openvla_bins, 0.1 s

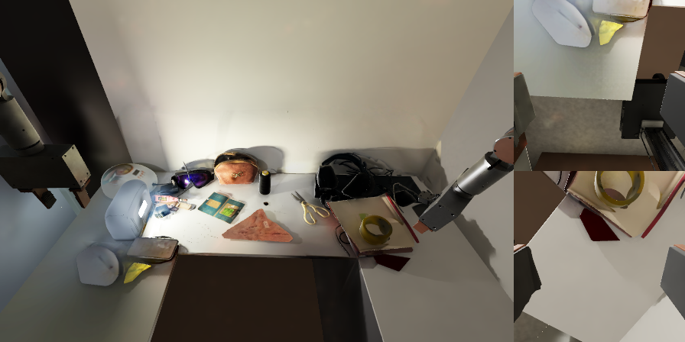R 459 128 657, 3 59 81, 77 -53 36, 72. L -447 70 576, -1 77 64, 100 -1 2, 72. Base. Camera 810, 1 -78 -63

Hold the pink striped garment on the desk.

128 128 128 128 128 128 254 128 128 128 128 128 128 255 132 127 128
